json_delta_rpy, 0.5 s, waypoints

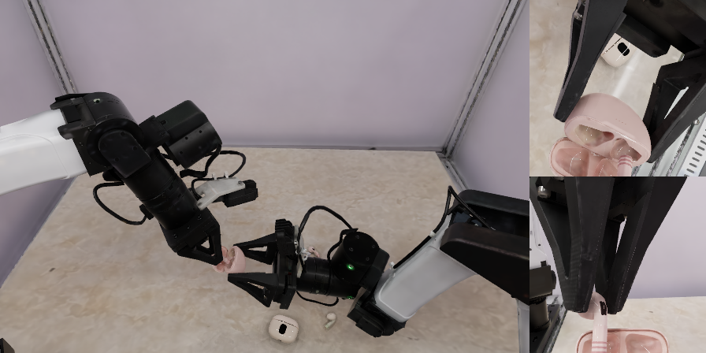R 174 45 191, 4 98 17, 100 -4 -1, 49. L 162 82 231, -7 -42 -90, -83 -47 29, 13. Camera -146 -6 657, 75 2 -66, 3 -100 0

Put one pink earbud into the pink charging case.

{"right": {"position": {"x": 0.0, "y": -0.1, "z": 0.0}, "grip": 0.43}, "left": {"position": {"x": 0.2, "y": -5.8, "z": -6.8}, "rotation": {"roll": 0.1, "pitch": 0.1, "yaw": 0.0}, "grip": 0.10}}
